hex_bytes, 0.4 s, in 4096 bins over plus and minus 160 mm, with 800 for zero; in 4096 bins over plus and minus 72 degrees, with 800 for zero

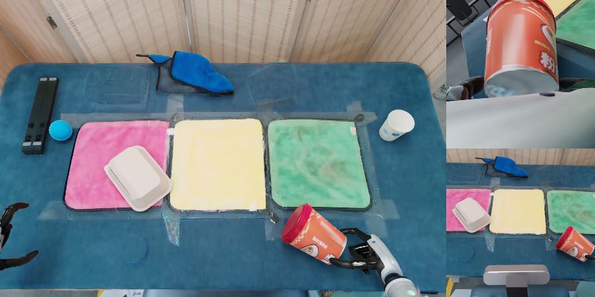R 271 805 83, -91 30 30, 42 50 76, 82, tips -6 82 138, -14 152 146, -20 83 87, -35 85 75, -54 85 73. L -432 664 106, 44 76 48, -13 -48 87, 94, tips 5 73 143, 15 156 148, 23 82 86, 33 89 71, 50 88 64. Camera 850, -2 91 41, 100 2 0

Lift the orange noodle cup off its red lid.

9B56E1753800800800998800800800800800800800800800800800800800800800800800800800800800000800800800800800800800800800800800800800800800
